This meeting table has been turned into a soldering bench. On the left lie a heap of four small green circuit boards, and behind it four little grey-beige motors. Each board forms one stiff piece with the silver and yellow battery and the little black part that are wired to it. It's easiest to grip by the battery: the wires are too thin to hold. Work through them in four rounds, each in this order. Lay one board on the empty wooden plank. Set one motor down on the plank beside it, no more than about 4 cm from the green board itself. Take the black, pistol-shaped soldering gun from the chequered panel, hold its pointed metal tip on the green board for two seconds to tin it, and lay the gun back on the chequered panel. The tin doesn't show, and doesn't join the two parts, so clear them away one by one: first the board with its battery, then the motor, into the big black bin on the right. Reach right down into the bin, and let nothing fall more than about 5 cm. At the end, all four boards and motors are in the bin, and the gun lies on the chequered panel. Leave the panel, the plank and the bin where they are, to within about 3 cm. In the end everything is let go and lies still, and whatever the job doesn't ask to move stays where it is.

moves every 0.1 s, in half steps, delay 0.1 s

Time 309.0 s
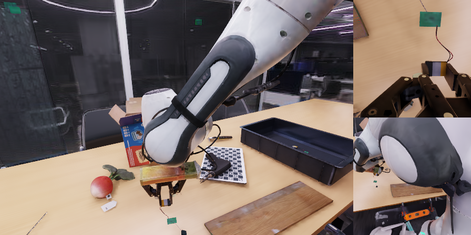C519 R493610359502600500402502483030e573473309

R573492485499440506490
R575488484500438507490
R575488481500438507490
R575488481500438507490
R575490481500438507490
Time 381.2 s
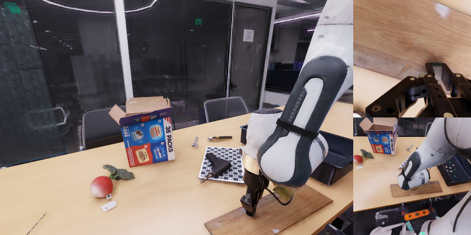C519 R562625361500600500427500431018e598462316

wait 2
R500474500
R503446500
R519426509499502498490
R538412515500504497490
R560418526500506497490
R576428532502508496490
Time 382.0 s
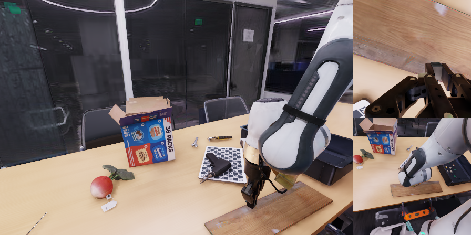C519 R563616363500600500427500432018e604459310

R586442535499508496490
R590452537499508496490
R589460540499506496490
R589466543499506496490
R589470543499506496490
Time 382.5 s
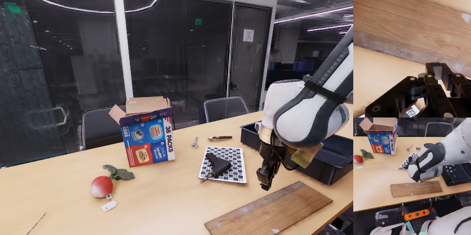C519 R578606371501600501423502436018e615455301

R589472543499506496490
R588474545499506496490
R588474548499506496490
R588474553499506496490
R588474555501506494490
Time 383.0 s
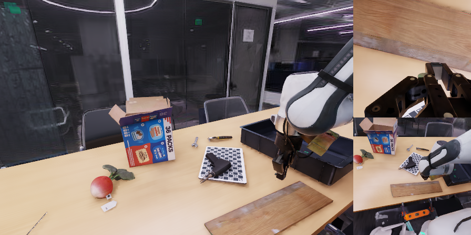C519 R594602378502600502420503440018e620455298

R590476559500506493490
R590476559500506493490
R590478559498506494490
R593480559498506494490
R593482559498506494490
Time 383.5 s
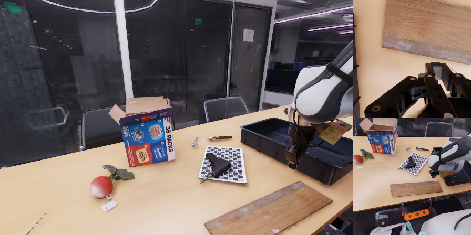C519 R609598386503600504417505444018e623455298

R594486561497508492490
R595490563497508492490
R596494564497508492490
R599496565497506492490
R599498565497508492490
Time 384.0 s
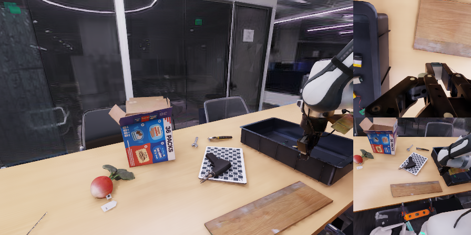C519 R627594396505600505415507448018e625455301

R596498564495508493490
R595500565495508493490
R595500565495508493490
R596502567495508493490
R596508567495508493490
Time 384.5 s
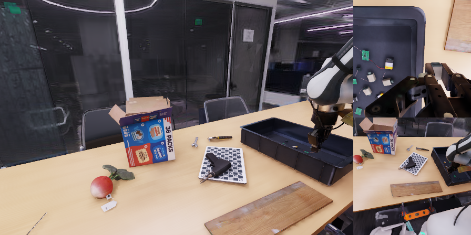C519 R641592403507600506412509452018e625456306

R596514567495508493490
R596524567495508493490
R596532567495510493490
R592548565497510492490
R588560563496508491490
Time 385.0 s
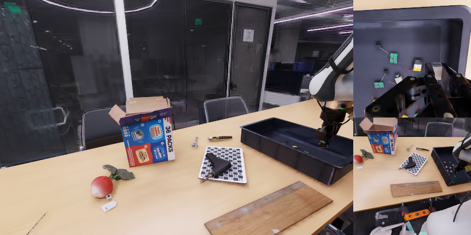C519 R657593412508600506410510458018e624459316

R575578557497506492490
R565592557497502492490
R547604550498500494490
R533606543498500494490
R523588535
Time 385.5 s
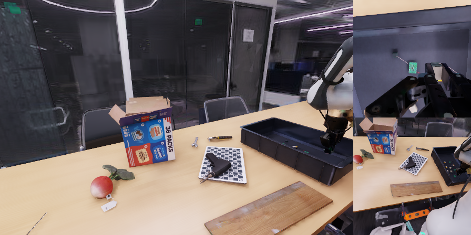C519 R668606417510599504409510461018e623467331

R515578531
R511564529
R510556528
R511550526
R510546525
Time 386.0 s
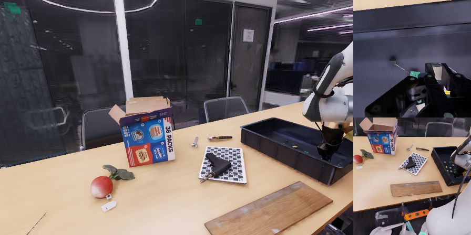C519 R669616418510599503409511461018e623472339

R510538525
R509536523
R508536521
R508536521
R509538520
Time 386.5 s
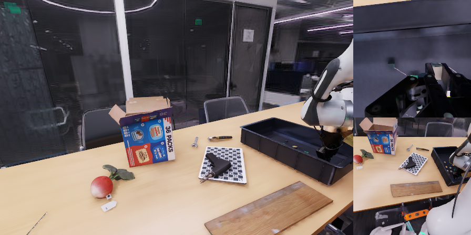C519 R669620418510599503409511461018e624475342

R509534520
R509530520
R508524521
R508520521
R508518521
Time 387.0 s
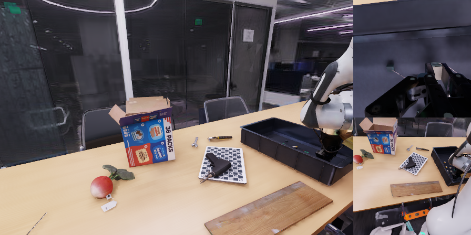C519 R669622418511599503409511461018e624476344

R507518520
R507518517
R505514511
R503510508
R501502502
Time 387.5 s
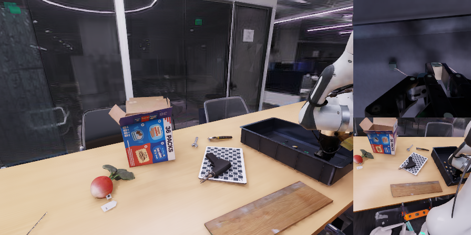C519 R670624421512599503409512461018e624478346

hold
R499494498
R498494497
R498494497
R498494497
R498494497
R498494497
R498494497
R498496497
R498496494
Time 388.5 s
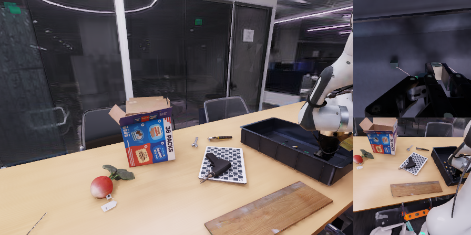C519 R670625422512599504409512461018e624479346

R498498494
R497500492
R497500492
R498500494
R498500497500498500530
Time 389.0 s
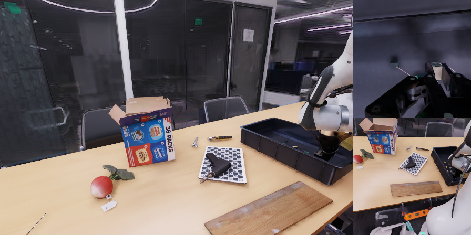C519 R670624421512599504409512461018e624479346

R499500498500498500530
R499498498500500500530
R500498500500500500522
R500472500500500500513
R500446500
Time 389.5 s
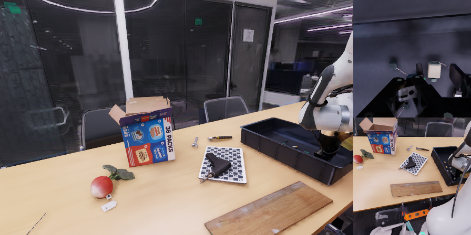C519 R670624421512599504409512460046e624478345

R500420500
R501402494
R499394491
R496392488
R494396487
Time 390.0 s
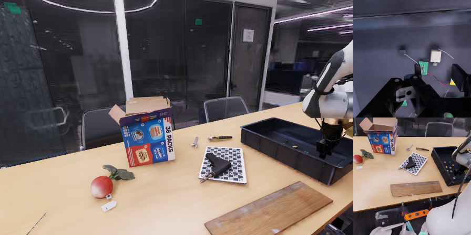C519 R671608422511599505410512459048e624471336

R496398488
R496400488
R498400490498504497500
R499406491498504497500
R500410493498506497500
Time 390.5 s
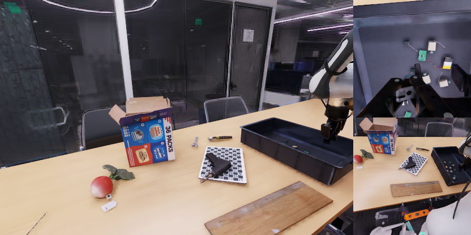C519 R670589422510599506410512458048e625463325

R501440494496506498500
R502464496496506498500
R504486499497504495500
R507498503495504493500
R505502504495504493500
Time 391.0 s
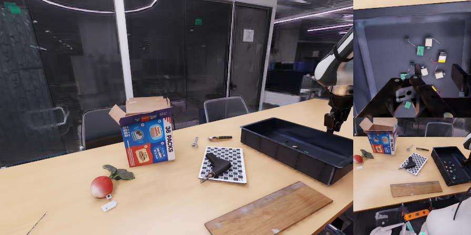C519 R669582421509599506410511459048e625460319

R505502504497506495500
R506502505497504495500
R506502505
R507502507
R506500508
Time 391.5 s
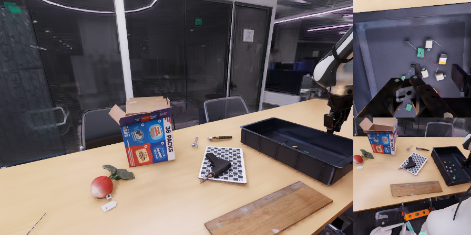C519 R669582420511599504409512460048e625460319

R505500507
R503500505
hold
hold
hold
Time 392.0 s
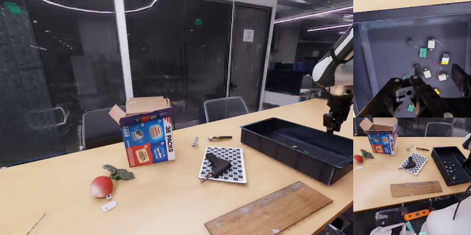C519 R670582421512599504409513460048e625461320

hold
hold
hold
hold
hold
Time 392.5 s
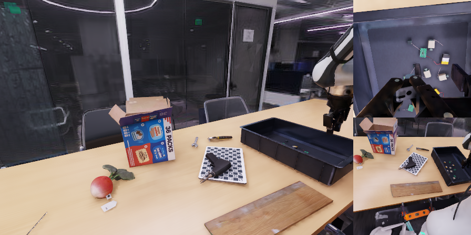C519 R670582421512599504409513460048e625461320

hold
hold
hold
hold
hold
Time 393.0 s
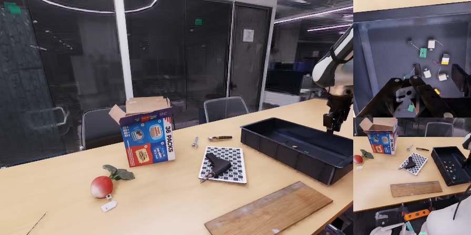C519 R670582421512599504409513460048e625461320

hold
hold
hold
hold
hold
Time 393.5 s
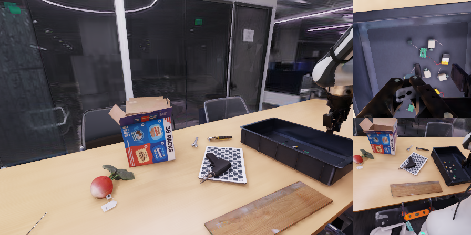C519 R670582421512599504409513460048e625461320

done
